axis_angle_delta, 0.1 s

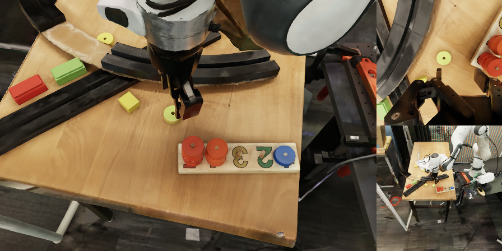R 542 109 96, 3 -1 -100, -40 92 -2, 54. Camera 519 388 544, 0 -46 -89, -100 -1 0

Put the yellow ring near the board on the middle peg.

position: 0.6 -1.8 -2.8; rotation: 0.07 0.15 0.99 9.4; gripper: 5.4
